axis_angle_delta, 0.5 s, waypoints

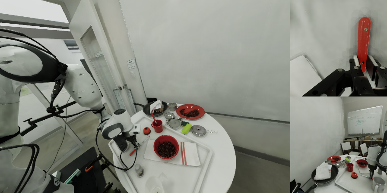R 429 -17 24, 1 1 -100, 1 100 1, 13. Camera 304 -470 592, 55 74 -38, 71 -66 -25

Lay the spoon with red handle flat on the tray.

position: -0.3 0.0 0.0; rotation: -0.56 0.08 0.83 0.7; gripper: 2.9
